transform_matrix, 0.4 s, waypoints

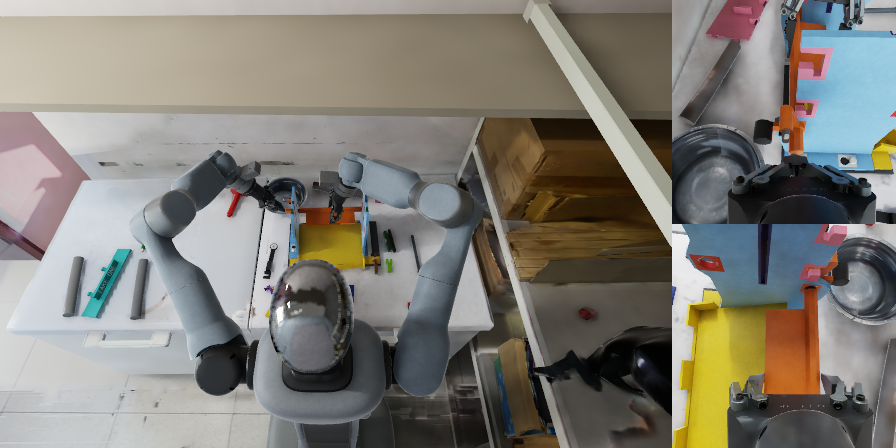R 576 -8 131, 12 27 -96, 99 3 13, 69. L 600 165 126, 3 -56 -83, -100 -4 -1, 0. Camera -174 -43 1177, 56 1 -83, 1 -100 -1
right matrix: -0.066 0.991 0.118 0.576 0.963 0.033 0.268 -0.008 0.261 0.131 -0.956 0.131; gripper: 0.069
left matrix: 0.033 -0.999 0.031 0.600 -0.829 -0.045 -0.557 0.165 0.558 -0.007 -0.830 0.126; gripper: 0.000

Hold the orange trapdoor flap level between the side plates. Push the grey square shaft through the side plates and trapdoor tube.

right matrix: -0.053 0.996 0.067 0.577 0.964 0.033 0.264 -0.009 0.261 0.079 -0.962 0.131; gripper: 0.028
left matrix: 0.024 -0.999 0.026 0.598 -0.821 -0.035 -0.570 0.176 0.570 -0.008 -0.821 0.139
